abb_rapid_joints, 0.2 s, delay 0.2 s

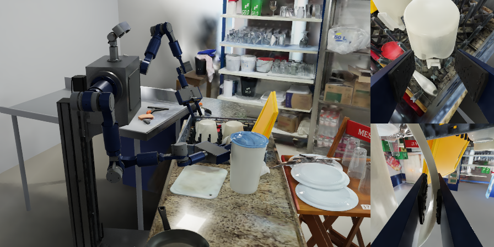R joints -89 98 85 -97 -107 -44 -77, 556 -37 180, 68 74 0, -74 68 2, 9. L joints -73 37 142 -110 146 41 146, 351 494 148, 42 -49 -77, -77 -64 -1, 50. Camera 521 -1774 918, -10 93 -34, 99 11 0
T_ROB_R: MoveAbsJ [-89.2,98.3,85.3,-96.7,-107.0,-44.3,-77.0], vmax, fine, tool0;
T_ROB_R: g_MoveTo 8.5;
T_ROB_L: MoveAbsJ [-73.3,37.3,141.6,-109.8,145.7,40.5,146.1], vmax, fine, tool0;
T_ROB_L: g_MoveTo 50.3;

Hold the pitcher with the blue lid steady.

T_ROB_R: MoveAbsJ [-88.0,93.0,86.7,-97.2,-101.3,-50.6,-77.2], vmax, fine, tool0;
T_ROB_R: g_MoveTo 0.0;
T_ROB_L: g_MoveTo 50.2;
